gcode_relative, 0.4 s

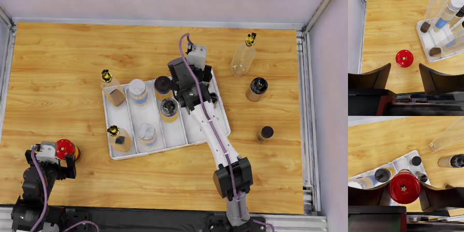R 465 -134 187, 62 -11 -77, -16 -99 1, 66. L 208 285 171, 86 -7 -51, -8 -100 1, 88. Camera 17 -92 1465, 25 1 -97, 3 -100 0

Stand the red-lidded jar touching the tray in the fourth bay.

T1 G91 G1 X-1.7 Y4.7 Z-29.3 A0.3 B-0.5 C0.2 S53.3
T2 G91 G1 X0.0 Y0.0 Z0.0 A0.0 B0.0 C0.0 S88.1
